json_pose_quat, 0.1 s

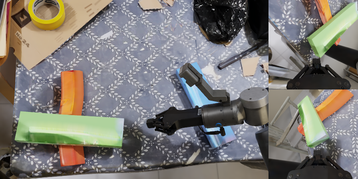R 328 -109 120, -1 89 -47, 73 -31 -60, 0. L 366 271 129, -17 -59 -79, -44 -67 60, 0. Camera 160 -1 883, 32 -9 -94, -4 -100 8
{"right": {"position": [0.328, -0.109, 0.120], "rotation": [0.476, -0.783, -0.345, -0.203], "gripper": 0.000}, "left": {"position": [0.366, 0.271, 0.129], "rotation": [0.326, 0.913, -0.245, -0.005], "gripper": 0.000}}

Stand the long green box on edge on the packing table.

{"right": {"position": [0.326, -0.102, 0.117], "rotation": [0.482, -0.779, -0.354, -0.190]}, "left": {"position": [0.361, 0.272, 0.126], "rotation": [0.331, 0.910, -0.247, -0.023]}}
